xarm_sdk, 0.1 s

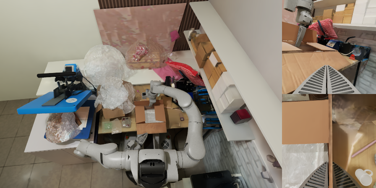R 569 -22 88, 0 11 -99, 100 4 0, 6. L 283 17 83, 71 -70 -8, -68 -71 17, 0. Camera -152 34 1359, 56 2 -83, -1 -100 -3
right.set_servo_cartesian([568.6, -22.3, 87.6, -180.0, -6.2, 92.2])
right.set_gripper_position(43)
left.set_servo_cartesian([282.7, 17.3, 82.7, 113.9, -79.0, 22.2])
left.set_gripper_position(0)

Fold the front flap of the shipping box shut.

right.set_servo_cartesian([567.7, -22.3, 85.6, -179.9, -6.1, 92.5])
right.set_gripper_position(0)
left.set_servo_cartesian([277.5, 27.0, 47.2, 115.8, -78.0, 20.1])
